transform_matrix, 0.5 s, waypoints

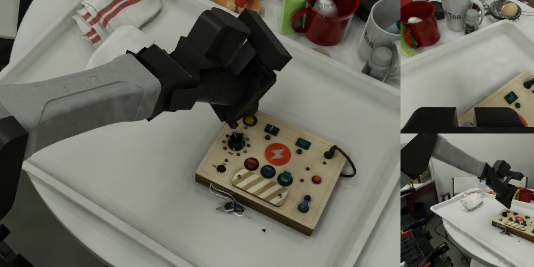R 614 -150 61, 68 -32 -66, -42 -91 0, 0. Camera 169 -383 817, 41 31 -86, 60 -80 0
matrix: 0.599 -0.424 0.679 0.614 -0.281 -0.906 -0.317 -0.150 0.749 -0.001 -0.662 0.061; gripper: 0.000

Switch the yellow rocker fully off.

matrix: 0.619 -0.426 0.660 0.611 -0.290 -0.905 -0.311 -0.150 0.730 0.001 -0.683 0.046
